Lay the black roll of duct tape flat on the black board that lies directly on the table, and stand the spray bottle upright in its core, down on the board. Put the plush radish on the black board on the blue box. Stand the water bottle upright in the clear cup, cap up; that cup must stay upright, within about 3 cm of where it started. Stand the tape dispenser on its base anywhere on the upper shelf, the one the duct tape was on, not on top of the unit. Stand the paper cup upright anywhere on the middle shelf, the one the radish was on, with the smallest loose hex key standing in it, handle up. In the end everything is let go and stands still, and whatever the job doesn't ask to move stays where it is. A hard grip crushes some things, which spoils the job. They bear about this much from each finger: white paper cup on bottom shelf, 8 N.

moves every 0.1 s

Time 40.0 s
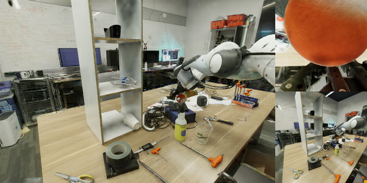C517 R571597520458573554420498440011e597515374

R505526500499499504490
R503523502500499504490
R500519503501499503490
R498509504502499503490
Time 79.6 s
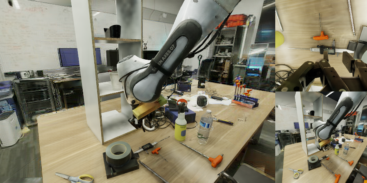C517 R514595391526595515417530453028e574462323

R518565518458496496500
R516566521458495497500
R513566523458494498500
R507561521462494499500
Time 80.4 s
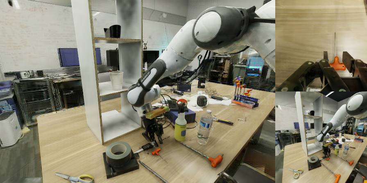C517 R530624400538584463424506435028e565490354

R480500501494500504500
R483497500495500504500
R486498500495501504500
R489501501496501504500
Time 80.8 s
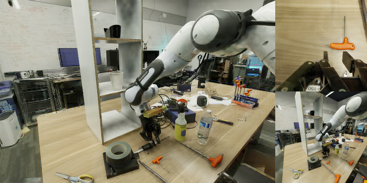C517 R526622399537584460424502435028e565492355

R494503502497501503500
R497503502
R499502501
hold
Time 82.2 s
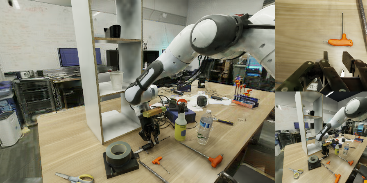C517 R525624400535584458424499435028e565493356

R505499479501502499500
R506499468
R508500456502504500500
R509501448502505500500
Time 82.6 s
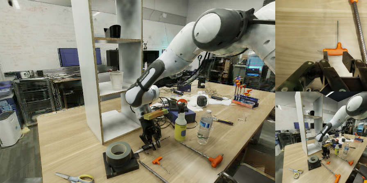C517 R526624393535583456423498436028e566491355

R510506452503505500500
R509510460503504500500
R507517475503503500500
R504523487503503501500
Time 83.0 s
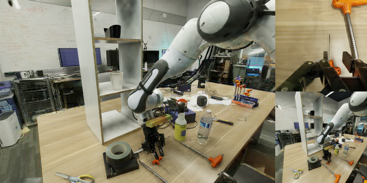C517 R529627381534582455421499438028e567486352

R501526495503502501500
R499529499503502501500
R499527501503502500500
R499524503502502500500
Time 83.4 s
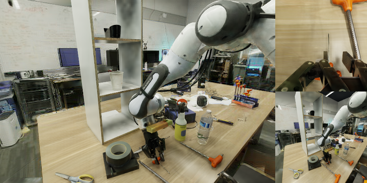C517 R529633378533583455421498439028e566488353

R499519505
R498517508
R496515510503501500500
R494514512503501500500
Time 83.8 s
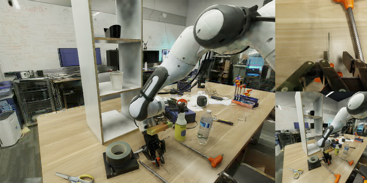C517 R529635378533583454420498439028e566490354

R495512511503501500500
R496511510503501500500
R497510508503500499489
R498510508503500499489
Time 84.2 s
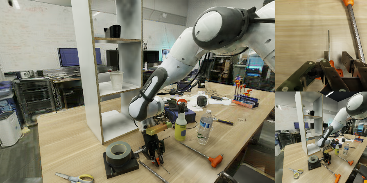C517 R528636379532583454420498440021e566491354

R498510507503500499492
R499509507
R499509506
R500506505
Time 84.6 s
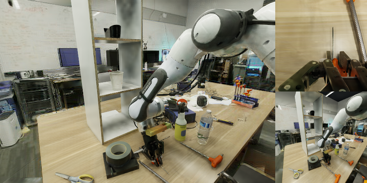C517 R528637380532583456420499440017e565491355

R500504503
R500503502
R500503502
R501503502
R501503502
R501503501
R501503501
R501503501
R501503501
R501503501
R501503501
R501503501
R501503501
R501503501
R501503501
R501503501
R501503501
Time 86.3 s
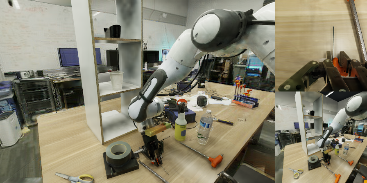C517 R528637381533584456420500440017e565492355

R501503501500500500483
R501503501500500500483
R501503501500500500485
R501503500500500500489
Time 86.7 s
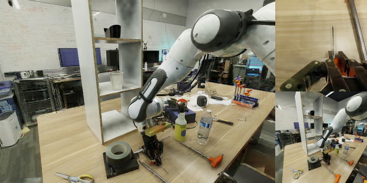C517 R528637381533584456420500440011e565491355

R501503500500500500489
R501503500500500500489
R501503500
R501503500
R501503500
R501503500
R501503500
R501503500
R501503500
R501503500
R501503500
R501503500
R501503500
R501503500
R501503500
R501503500
R501503500
R501503500
R501503500
R501498500
R501494500
R500480502501500501490
R498467503502500501490
R488446513510502504490
R480427520516503506490
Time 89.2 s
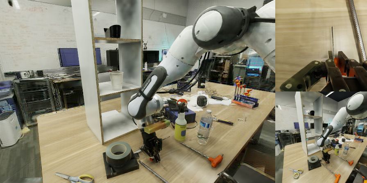C517 R526635383532585458420501440011e565490354

R471412525523504509490
R468403525528503510490
R468401523530503511490
R470403521531503511490
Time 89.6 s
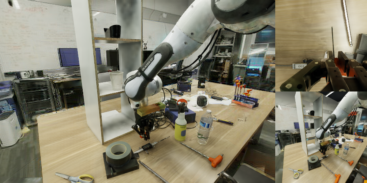C517 R511608398519597486417508445011e570474341

R472405521530503512490
R474408521529503512490
R475410522528502513490
R476411523528502514490
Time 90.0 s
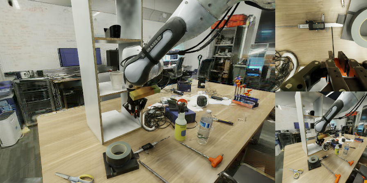C517 R498582409505599516414512450011e575464328

R477411523527502515490
R478412523526503515490
R479412522526503515490
R479413521525503516490
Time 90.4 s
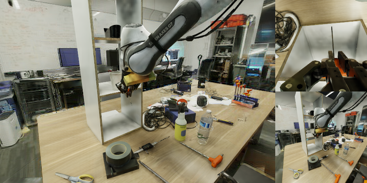C517 R487556420489589544411511455011e579459320

R479413520525503517490
R479413520524504517490
R479415521524504517490
R478417523523504517490
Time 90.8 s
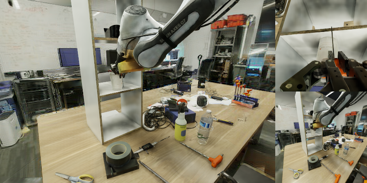C517 R478532427476571566409506460011e582457316

R479429528519504514490
R480441533516504512490
R479460541511503508490
R477476549507502505490
